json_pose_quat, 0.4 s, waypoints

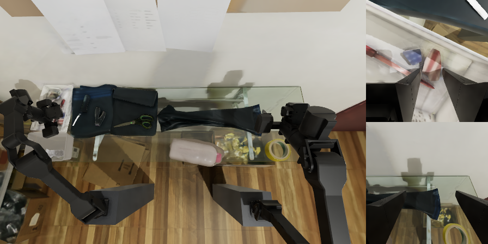R 350 -349 285, 77 1 -64, 0 -100 -1, 85. L 402 629 20, 6 1 -100, -93 -37 -6, 36. Camera 135 -37 861, 30 2 -95, 0 -100 -2
{"right": {"position": [0.350, -0.349, 0.285], "rotation": [0.004, -0.905, 0.001, -0.426], "gripper": 0.085}, "left": {"position": [0.402, 0.629, 0.020], "rotation": [0.021, -0.828, 0.560, -0.024], "gripper": 0.036}}

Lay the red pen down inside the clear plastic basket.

{"left": {"position": [0.401, 0.629, 0.041], "rotation": [0.052, -0.828, 0.559, -0.014]}}
